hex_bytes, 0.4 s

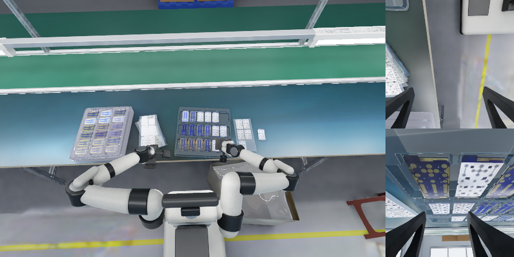R 178 1201 561, 1 82 57, -100 -1 4, 53. L -238 1111 407, 2 100 -1, 2 -1 -100, 89. Camera 1264, -1 87 48, 100 1 0

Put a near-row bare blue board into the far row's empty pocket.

86FA597977F37FC812696800800800800800800030
